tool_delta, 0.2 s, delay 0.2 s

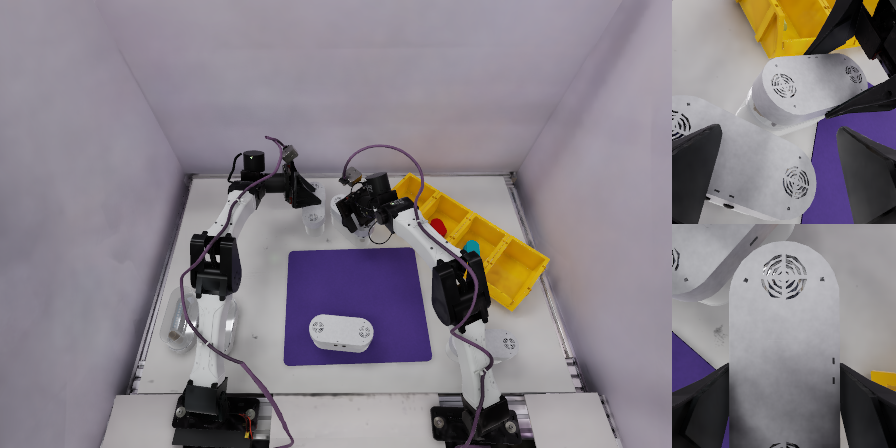R 42 891 613, -52 66 54, 73 1 68, 70. L -74 847 661, 97 18 17, 24 -47 -85, 86. Camera 989, -1 84 55, 100 1 0

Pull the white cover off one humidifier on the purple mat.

R496500504500501500460 L500500500500500500501
